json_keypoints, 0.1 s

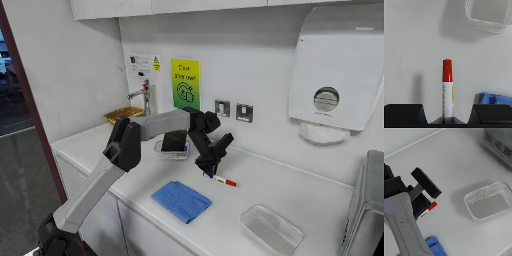R 527 -109 79, 19 -49 -85, -98 -14 -14, 15. Camera -27 -538 597, 66 63 -42, 68 -73 -2
{"arm": {"points": [504.4, -49.6, 181.3, 544.3, -106.1, 81.7, 509.9, -111.1, 76.9]}}

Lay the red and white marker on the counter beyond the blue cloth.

{"arm": {"points": [506.8, -10.0, 174.8, 540.3, -67.9, 74.7, 520.8, -70.8, 71.8]}}
